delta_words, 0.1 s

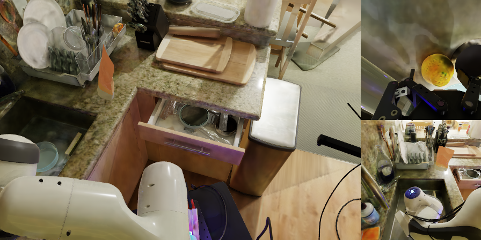R -649 989 443, 4 100 0, -34 1 94, 89. Camera 1003, 1 80 61, 100 -1 0

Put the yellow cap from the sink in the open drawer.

R left 6 down 2 away 1 ccw 1 tipleft 2 open 1
